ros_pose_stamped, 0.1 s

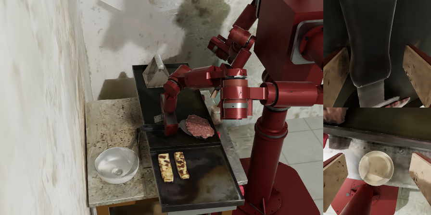R 245 -53 120, 43 7 -90, 18 -98 1, 59. L 476 62 101, -3 -38 -92, 1 -92 38, 49. Camera 685 1262 1143, -12 -78 -61, -99 15 0
right_pose: {position: {x: 0.2447, y: -0.0534, z: 0.1195}, orientation: {x: -0.970, y: -0.089, z: -0.224, w: 0.014}}
right_gripper: {position: 0.0591}
left_pose: {position: {x: 0.4764, y: 0.0620, z: 0.1009}, orientation: {x: 0.981, y: 0.002, z: -0.014, w: 0.195}}
left_gripper: {position: 0.0489}

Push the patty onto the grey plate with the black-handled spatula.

right_pose: {position: {x: 0.2447, y: -0.0534, z: 0.1194}, orientation: {x: -0.971, y: -0.089, z: -0.224, w: 0.015}}
right_gripper: {position: 0.0578}
left_pose: {position: {x: 0.4476, y: 0.0640, z: 0.0985}, orientation: {x: 0.995, y: 0.013, z: -0.038, w: 0.092}}
left_gripper: {position: 0.0470}
